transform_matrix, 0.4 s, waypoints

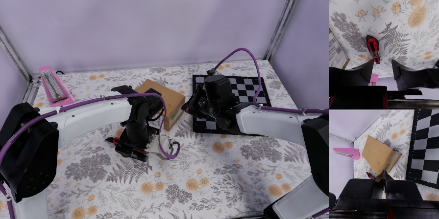R 390 -111 123, 79 34 -51, -4 -80 -60, 0. L 278 82 70, 0 0 -100, -90 44 0, 57. Camera -105 -3 718, 63 -5 -77, -9 -100 -1
right matrix: 0.617 -0.038 0.786 0.390 -0.487 -0.803 0.344 -0.111 0.618 -0.595 -0.514 0.123; gripper: 0.000
left matrix: -0.443 -0.897 0.004 0.278 -0.897 0.443 0.005 0.082 -0.006 -0.001 -1.000 0.070; gripper: 0.057

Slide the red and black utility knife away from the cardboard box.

right matrix: 0.616 -0.038 0.787 0.390 -0.488 -0.803 0.343 -0.111 0.618 -0.595 -0.513 0.124
left matrix: -0.439 -0.898 0.007 0.324 -0.898 0.439 0.001 0.093 -0.004 -0.006 -1.000 0.047; gripper: 0.056
